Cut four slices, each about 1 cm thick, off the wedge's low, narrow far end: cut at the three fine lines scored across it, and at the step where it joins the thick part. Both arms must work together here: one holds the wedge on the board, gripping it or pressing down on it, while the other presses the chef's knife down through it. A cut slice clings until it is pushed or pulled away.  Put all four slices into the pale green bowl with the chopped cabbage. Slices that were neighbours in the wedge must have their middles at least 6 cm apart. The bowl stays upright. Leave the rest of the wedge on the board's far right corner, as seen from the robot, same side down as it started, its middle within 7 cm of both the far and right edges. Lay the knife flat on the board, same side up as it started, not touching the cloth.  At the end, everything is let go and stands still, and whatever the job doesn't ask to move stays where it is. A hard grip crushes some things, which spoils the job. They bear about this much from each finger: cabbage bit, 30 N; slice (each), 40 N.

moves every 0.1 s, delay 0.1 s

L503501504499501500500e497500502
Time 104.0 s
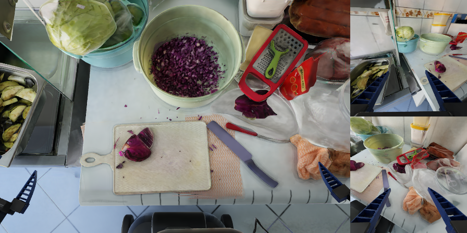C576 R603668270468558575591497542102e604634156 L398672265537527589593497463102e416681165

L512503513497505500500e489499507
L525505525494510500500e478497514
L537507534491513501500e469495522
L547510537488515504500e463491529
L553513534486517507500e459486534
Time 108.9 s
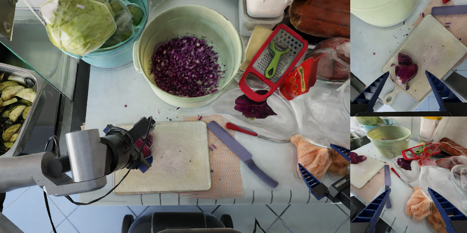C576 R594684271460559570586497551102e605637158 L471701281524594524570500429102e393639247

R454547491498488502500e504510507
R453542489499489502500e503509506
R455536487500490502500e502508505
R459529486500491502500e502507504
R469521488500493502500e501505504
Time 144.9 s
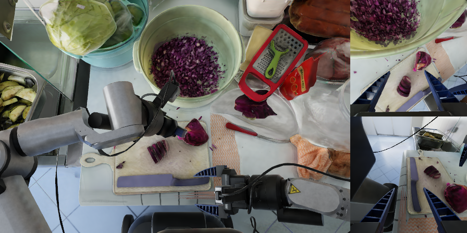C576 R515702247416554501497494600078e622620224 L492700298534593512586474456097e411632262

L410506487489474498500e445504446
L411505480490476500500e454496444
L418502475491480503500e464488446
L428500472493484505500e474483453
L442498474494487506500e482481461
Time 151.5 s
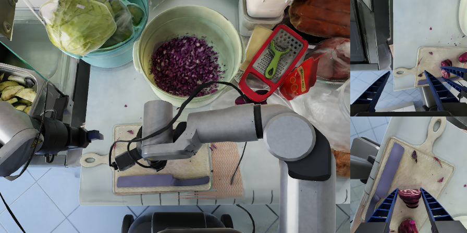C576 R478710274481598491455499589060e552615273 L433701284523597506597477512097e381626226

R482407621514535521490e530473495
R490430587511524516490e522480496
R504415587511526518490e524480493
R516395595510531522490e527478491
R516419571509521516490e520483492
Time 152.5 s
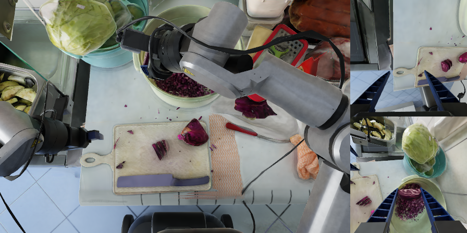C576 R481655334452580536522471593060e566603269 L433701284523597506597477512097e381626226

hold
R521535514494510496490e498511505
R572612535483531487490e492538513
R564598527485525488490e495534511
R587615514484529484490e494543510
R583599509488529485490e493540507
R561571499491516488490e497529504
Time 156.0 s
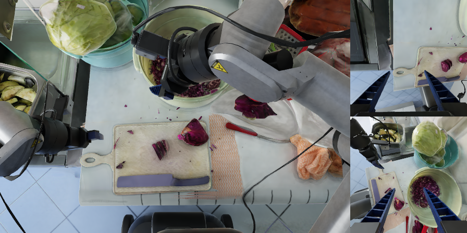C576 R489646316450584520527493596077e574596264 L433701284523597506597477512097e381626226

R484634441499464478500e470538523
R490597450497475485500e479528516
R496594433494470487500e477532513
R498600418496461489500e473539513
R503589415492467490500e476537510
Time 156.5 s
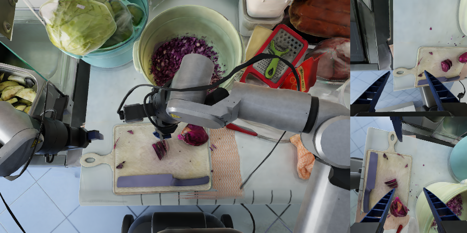C576 R484694292468595498474493596077e565608271 L433701284523597506597477512097e381626226

R503535461496486496500e490516504
R501507492
hold
hold
hold
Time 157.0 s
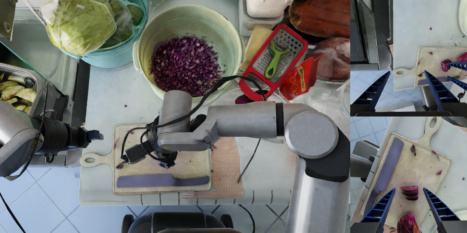C576 R484709277476596488454500589077e560617274 L433701284523597506597477512097e381626226

hold
R500506500500498500500
R501511500500497500500
R501514500
R501514500
R500509500
R500509500499500500496
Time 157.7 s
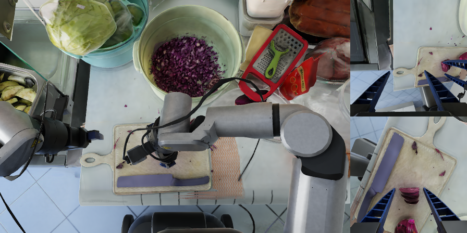C576 R484714277476596487452500588077e559619274 L433701284523597506597477512097e381626226

R500510500
R501511499
R500506499500499500472
R500503500500500500472
R500501500500500500484
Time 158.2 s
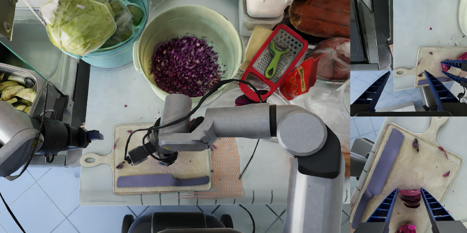C576 R484717277476596487452500588060e559621274 L433701284523597506597477512097e381626226

R500501500500500500488
R499497499500500500488
R497493498500500500488
R496489497
R496487498
R497487499
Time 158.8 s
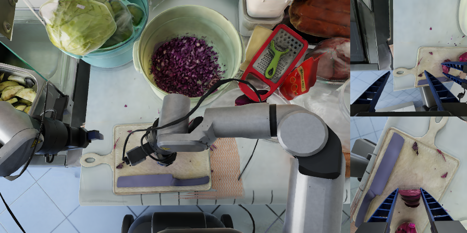C576 R483715276476596487452500588059e559620274 L433701284523597506597477512097e381626226

R498486500
R499491500
R499496501
hold
hold
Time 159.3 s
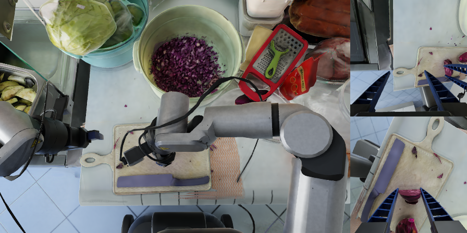C576 R482711276476596487452500588059e559617274 L433701284523597506597477512097e381626226

R494485519502506503490e505495499
R482445566506522513490e519484497
R479392617511538525490e535472492
R489419585509526518490e525480493
R504403583508527521490e527480490
R518379590507532527490e532478486
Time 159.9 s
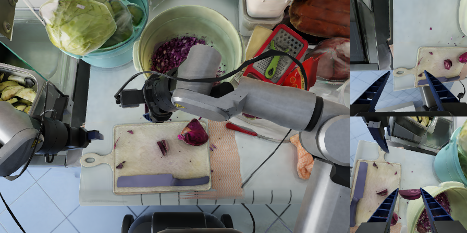C576 R478678311452587512493482598059e568610271 L433701284523597506597477512097e381626226

R518408567508522520490e525483489
R513450530504510511490e513492494
R506479511501504504490e505497497
R505487508501503502490
hold
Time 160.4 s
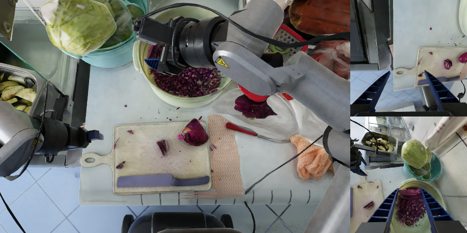C576 R485646333439571535525476594059e577604267 L433701284523597506597477512097e381626226

hold
hold
R499513510498504501490e496506503
R501547534493515503490e487521510
R508594556488526504490e477542517
R518629560486531504490e472557517
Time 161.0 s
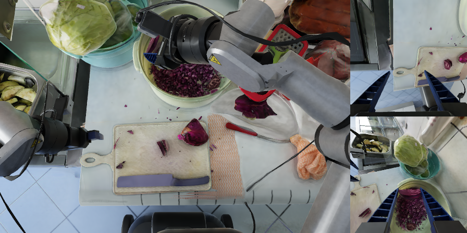C576 R485657343441570540540482590059e573609269 L433701284523597506597477512097e381626226

R525637547488530503490e471562512
R526620528492523500490e475555505
R517579512496513499490e483537501
R508534503499505499490e493516500
R503507501
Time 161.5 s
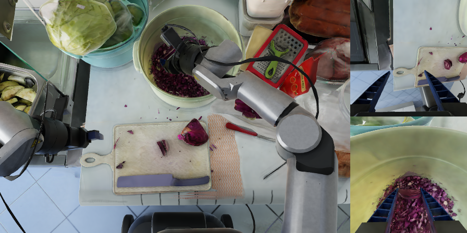C576 R494708361456574551572496569059e562632274 L433701284523597506597477512097e381626226

hold
hold
hold
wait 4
R500501500500500500515
R500500500500500500515
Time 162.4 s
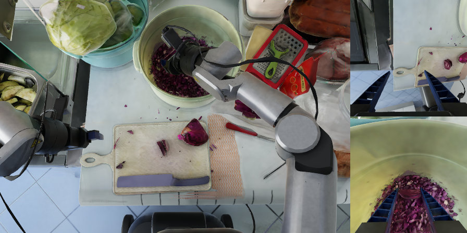C576 R495709361456574551573495569060e562633274 L433701284523597506597477512097e381626226

R500499500500500500511
R500497500
R500497500
R499498501
hold
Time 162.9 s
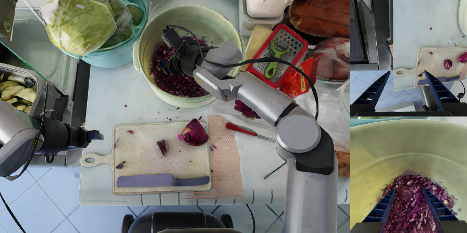C576 R495709361456574551573495569072e562633274 L433701284523597506597477512097e381626226

hold
R498499499
R498499500
R499499500
hold
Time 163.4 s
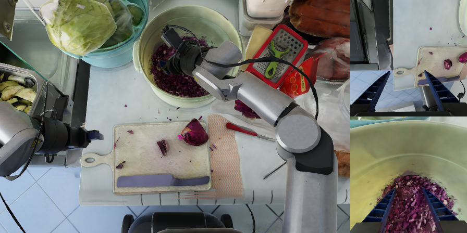C576 R495708361456574551573495569072e563632274 L433701284523597506597477512097e381626226

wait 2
R497486497499498500500e504492500
R490449486500490500500e513472500
R482401469503479500500e525449496
R479370447506470499500e533435488
R482365427509465497500e533435480
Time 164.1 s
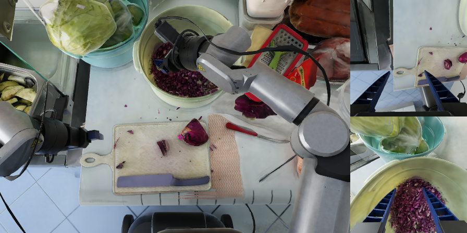C576 R490683350448575540556494583072e568620273 L433701284523597506597477512097e381626226

R491387422511467496500e530446477
R498429443509477497500e521466482
R501472476504491498500e509487492
R502495496
hold
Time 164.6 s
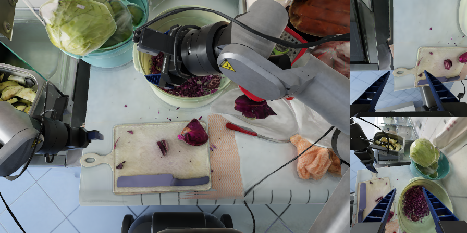C576 R485645324439574526520482596072e578601265 L433701284523597506597477512097e381626226

hold
hold
R497524491499495496500e497505503
R491578463497484484500e485516511
R493636425494471472500e471528518
R497595442494479481500e479520512
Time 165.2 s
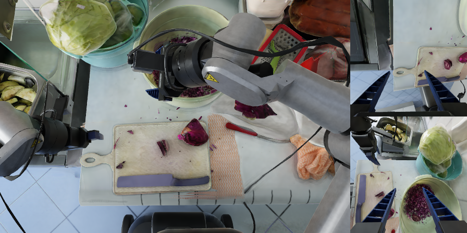C576 R483665315447583516502482598072e575604267 L433701284523597506597477512097e381626226

R509591431493477482500e478523510
R518598416493470480500e474527510
R521587416491474482500e476527509
R511534465496489493500e490511503
R503507492499497498500
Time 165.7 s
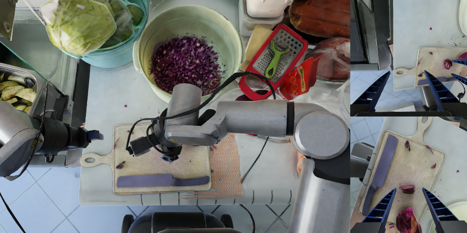C576 R487709280474596489458500591072e564616273 L433701284523597506597477512097e381626226

hold
hold
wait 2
R500505501
R500510501500498500500
R501514500
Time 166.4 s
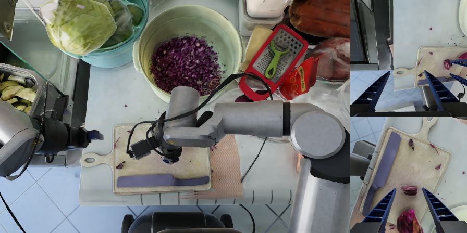C576 R487711279476596488456500590072e563616273 L433701284523597506597477512097e381626226

R501514500
R501509500
R500508499500500500495
R500510500500500500495
R501510499
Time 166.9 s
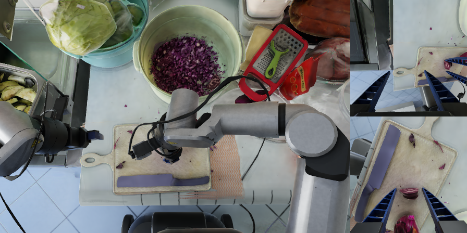C576 R488716280476596488455500589070e562619274 L433701284523597506597477512097e381626226

R500507500500500500472
R500503499500500501472
R500501499500500501485
R501500500500500500488
R499497499500500500488
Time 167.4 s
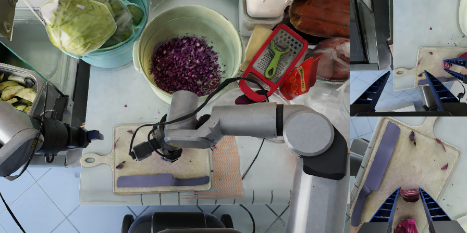C576 R487718279475596488455500589053e562620274 L433701284523597506597477512097e381626226

R497493498500500500488
R496488498
R496487498
R497486499
R498486499
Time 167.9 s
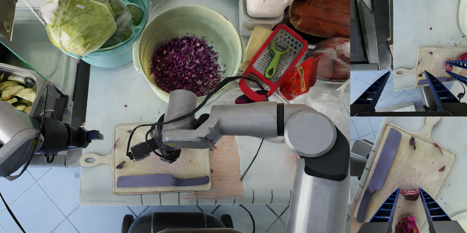C576 R486714279476596487455500589053e561619274 L433701284523597506597477512097e381626226

R499491500
R499496500
hold
hold
R493471535507505503490e504487497
R483398603521517512490e514459489
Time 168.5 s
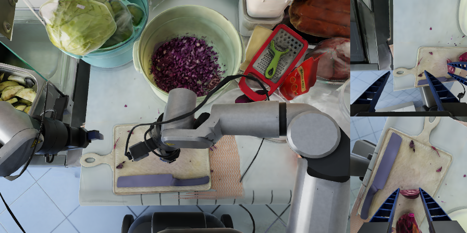C576 R486710280475596489456499590053e562615273 L433701284523597506597477512097e381626226

R485410588519514512490e513464490
R492374588522516516490e516458484
R502375572519515515490e515463483
R500410548514510512490e511474487
R501481508503502502490
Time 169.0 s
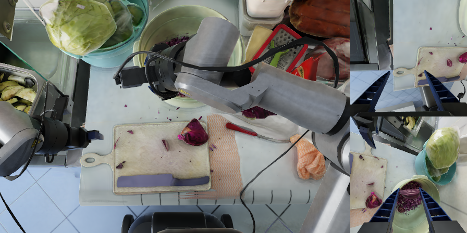C576 R483656322457585530485461591053e568598267 L433701284523597506597477512097e381626226

hold
hold
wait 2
R505512507497505500490e498505503
R523543527489520500490e494516508
R549581548482538498490e489531514
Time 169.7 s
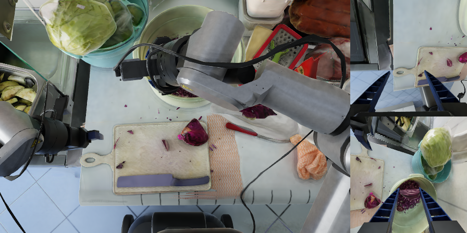C576 R485657325459586531493463593053e568599267 L433701284523597506597477512097e381626226

R573607554481548495490e487543517
R584609545485548493490e488546514
R581591531490541492490e490541510
R556558517494526494490e493528505
R523524506498510497490e496513502
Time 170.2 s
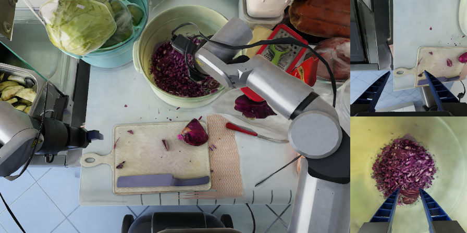C576 R520702345489595528560484579053e563616273 L433701284523597506597477512097e381626226

R505505502
hold
hold
hold
R500501500500500500515
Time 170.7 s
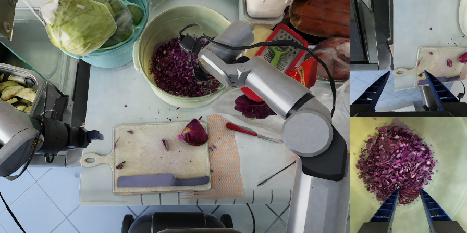C576 R524706346492596528564483575053e562619274 L433701284523597506597477512097e381626226

R500500500500500500515
R500499500500500500511
R500498500
hold
hold
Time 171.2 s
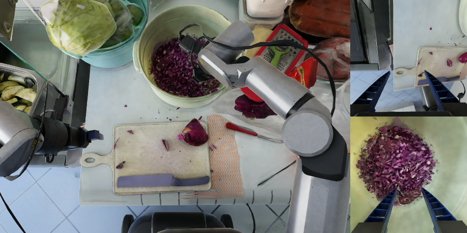C576 R524706346492596528563484575067e562618274 L433701284523597506597477512097e381626226

hold
R500498501
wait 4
R484483496501494502500e500492499
R443442482503479505500e498473495
R403394459508462506500e494452489
R430422469507473505500e495465491
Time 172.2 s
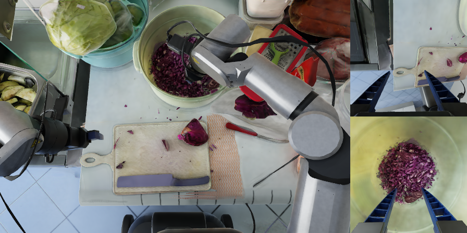C576 R509690341483595528547483587067e561612272 L433701284523597506597477512097e381626226

R437417457511470503500e498463487
R441407438514462499500e500458482
R444413442514467501500e498462482
R480465475507487500500e501484492
R498495495
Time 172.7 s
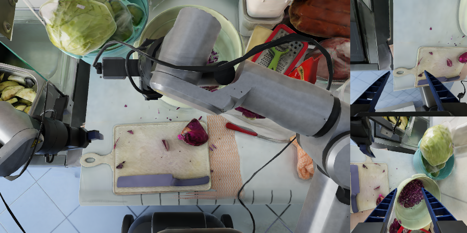C576 R479650318465588531497466594067e559594266 L433701284523597506597477512097e381626226

hold
hold
hold
R503521496498497498500e502507504
R510571480492489493500e506524512
R522625453484481488500e510543519
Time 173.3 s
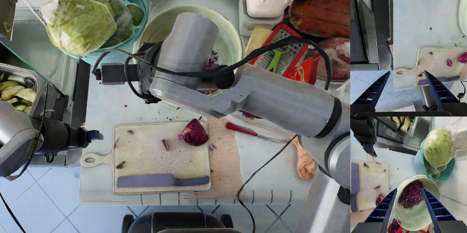C576 R479655316465589528491467594067e561596266 L433701284523597506597477512097e381626226

R533647422478476487500e512555519
R522589443485485492500e507535511
R520567442486488495500e506530507
R515553447488488498500e506526505
R514537463491493497500e504518503
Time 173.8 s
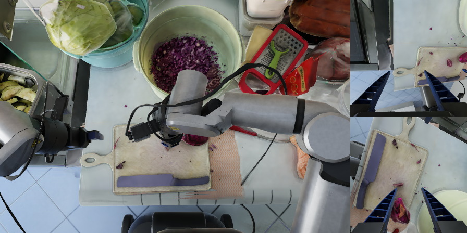C576 R489704288474596494460495592067e565613272 L433701284523597506597477512097e381626226

R502507491
R499500498
R499500498
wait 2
R499506500500499500495
R500511500500498500495
R501514501500499500494
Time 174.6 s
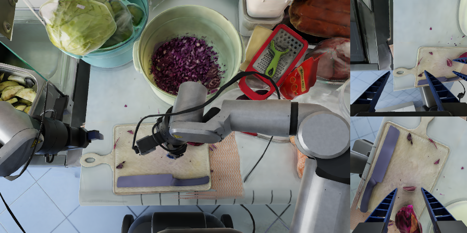C576 R491711282475596488456500590064e566617273 L433701284523597506597477512097e381626226

R501514501
R501509500
R501508500
R500509501
R501510500
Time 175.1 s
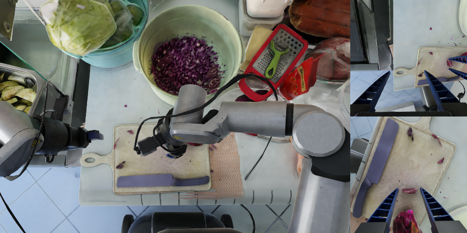C576 R491715282475596488455500590060e565620273 L433701284523597506597477512097e381626226

R501507501500500500470
R501504501500500500470
R501501501500501499483
R501500501500500499488
R499497500500500500488
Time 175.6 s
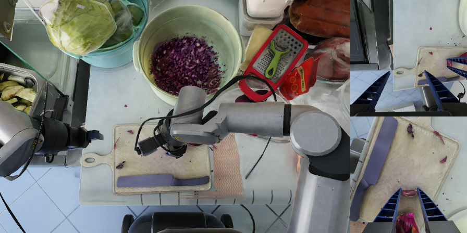C576 R491718282475596488456500590043e565621274 L433701284523597506597477512097e381626226

R497493499500500500488
R496488498
R495486498
R497486499
R498486500
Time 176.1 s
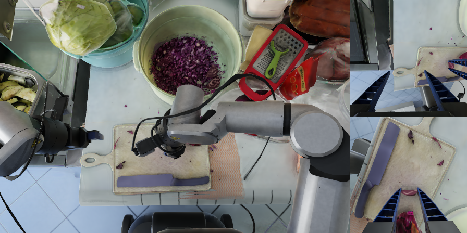C576 R490714281476596487455500589043e564619274 L433701284523597506597477512097e381626226

R499491501
R499496501
hold
hold
R490466533506507506490e507485497
R474383598519521521490e522457487
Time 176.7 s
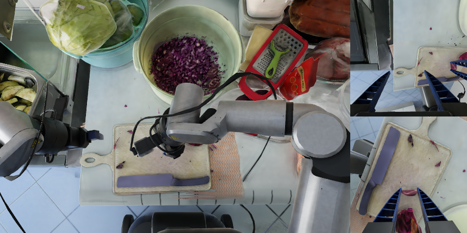C576 R489709283474596489457499590043e565616273 L433701284523597506597477512097e381626226

R478399584517517518490e518464489
R486358583519517524490e522460482
R495406548511511515490e514475488
R499398545513511516490e515475486
R501456515505504507490e507489493
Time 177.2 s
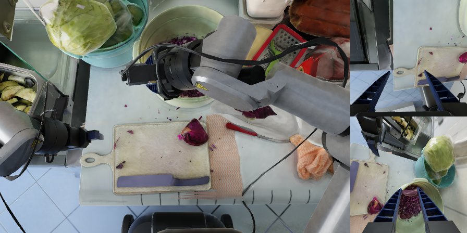C576 R482654320447581525489464593043e574600266 L433701284523597506597477512097e381626226

R500474510504502505490
hold
hold
hold
hold
hold
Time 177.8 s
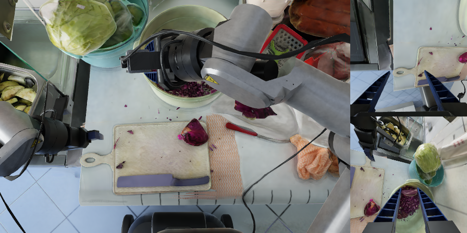C576 R482645323444577530493460591043e575599265 L433701284523597506597477512097e381626226

hold
R501511510498504501490e497506504
R503542534493514503490e491522512
R510584557489524504490e483543520
R521619563486530504490e480560522
R529631551487530502490e480567516
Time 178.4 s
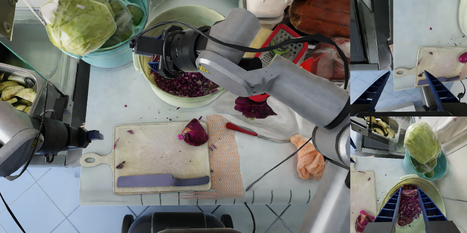C576 R486667340447577536519469593043e571608270 L433701284523597506597477512097e381626226

R530620533490524500490e483561509
R520581513493514500490e488541503
R510534504497506500490e495517501
R501506502
hold
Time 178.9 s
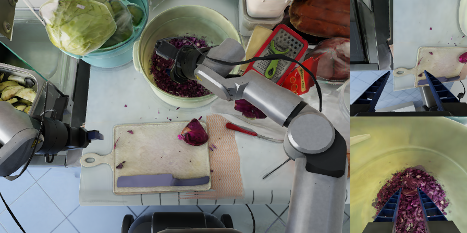C576 R496707352457581540546481587043e566630274 L433701284523597506597477512097e381626226

hold
hold
R499499500500500499515
R499499500500500500515
R499497500501500500511
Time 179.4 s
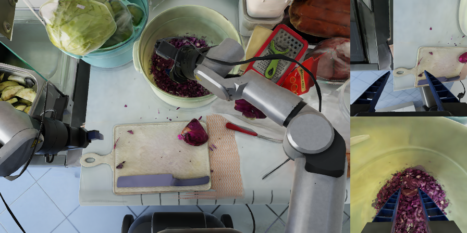C576 R496707352457581541546481587050e565630274 L433701284523597506597477512097e381626226

R500497500
R501498500
hold
hold
hold
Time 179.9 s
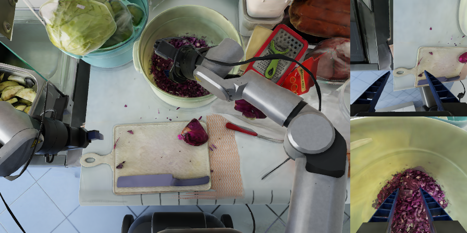C576 R496706352457580541546480586056e566628274 L433701284523597506597477512097e381626226

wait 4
R503495500499500499500e501497500
R512481498496500498500e505487499
R520460496494501498500e511474498
R526441492493502498500e516463495
R525431482492499499500e518458492
R521428475492497500500e518459489
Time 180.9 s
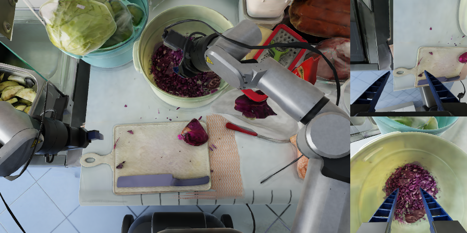C576 R505690346460586531546489588056e570618272 L433701284523597506597477512097e381626226

R518432470492496501500e517463487
R512444472494495502500e514471488
R507464482497496501500e509482491
R502485493e504493496
R499497498
